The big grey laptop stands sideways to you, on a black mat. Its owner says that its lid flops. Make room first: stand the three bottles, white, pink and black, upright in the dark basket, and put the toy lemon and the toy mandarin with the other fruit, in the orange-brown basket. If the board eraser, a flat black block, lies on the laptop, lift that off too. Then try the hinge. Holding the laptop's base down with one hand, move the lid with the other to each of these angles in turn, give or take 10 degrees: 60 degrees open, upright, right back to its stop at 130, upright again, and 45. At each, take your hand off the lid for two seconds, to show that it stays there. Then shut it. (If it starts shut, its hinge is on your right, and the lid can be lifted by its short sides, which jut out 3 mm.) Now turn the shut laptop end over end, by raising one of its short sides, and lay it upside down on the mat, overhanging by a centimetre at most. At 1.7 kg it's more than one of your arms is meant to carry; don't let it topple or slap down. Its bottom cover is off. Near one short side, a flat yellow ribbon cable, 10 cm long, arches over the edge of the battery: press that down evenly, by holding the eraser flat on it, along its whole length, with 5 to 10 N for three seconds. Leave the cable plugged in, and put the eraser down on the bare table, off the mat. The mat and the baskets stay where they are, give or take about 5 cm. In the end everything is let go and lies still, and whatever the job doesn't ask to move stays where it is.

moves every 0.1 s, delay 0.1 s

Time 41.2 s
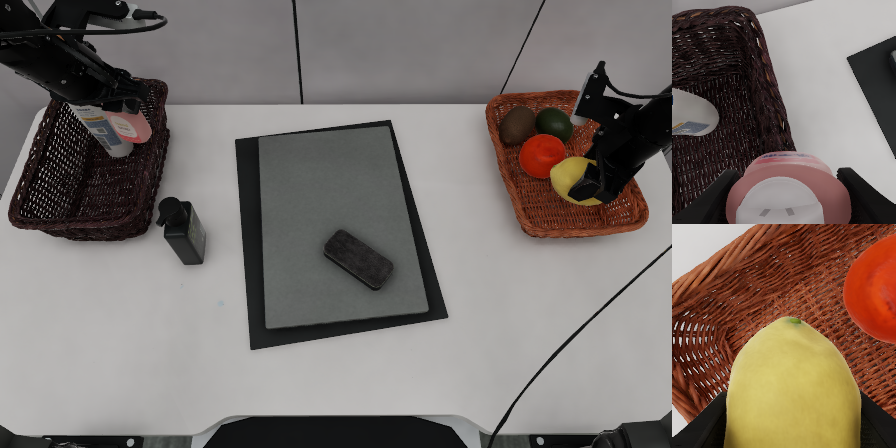C561 R593646349483598508548501588054 L423619368510591540598499478048

R505539507 L461518510500487500490
R502534503 L464524510500488500490
R501530501 L467529511501489500490
R500520501500501501520 L473536509500491500490
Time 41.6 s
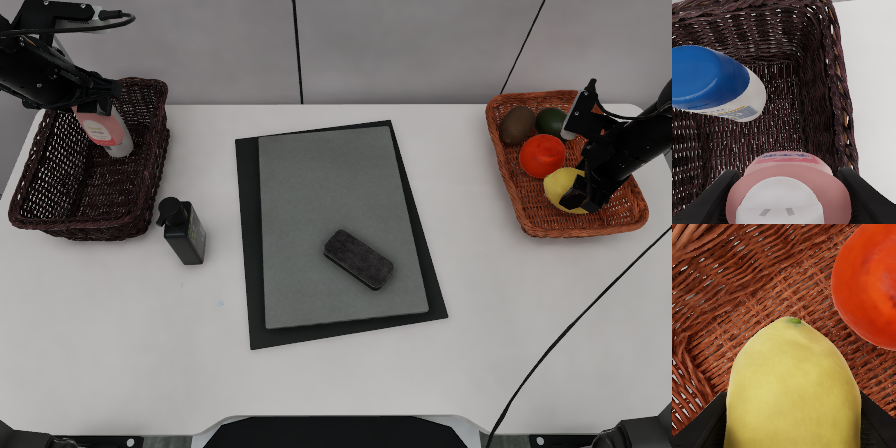C561 R594656351484598510550500587054 L411623370504592540600498493048

R500512500500501501520 L478542507500493500490
R500508500500501501516 L484545506500495500490
R500508499 L488546505500496500490
R499498499 L492544504
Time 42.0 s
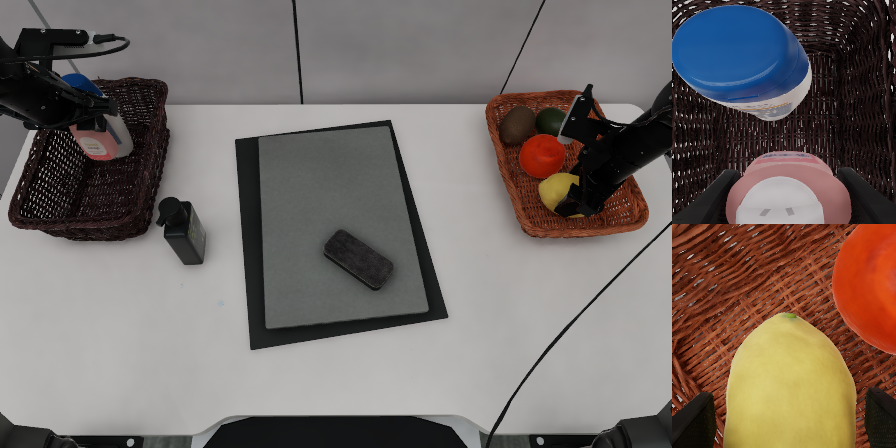C561 R595658351484598510550500586073 L405635371501592539600498500048

R499489499 L495540504
R499489498 L497528503
R500482500 L499521503
R500479501 L499517502
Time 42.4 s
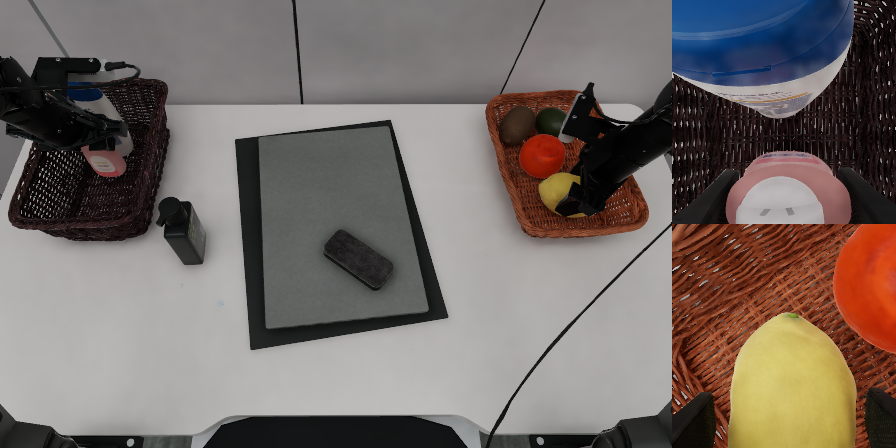C561 R594657351483598510550500586073 L403646371501592539600499502048

R500478501 L499517502
R501484500 L500514501
R501487499 L500511501501500500527
R501488499 L500507501501500500527
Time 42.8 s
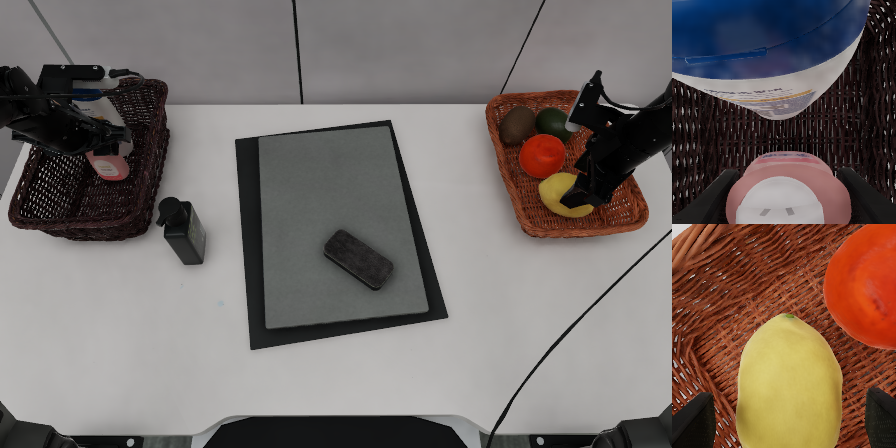C561 R594651351483598510551500586073 L403649372501592540600499502049

R501487500 L500506501501500500522
R501487500 L500507500500500499505
R501487500 L500507499
R501487500 L500507499
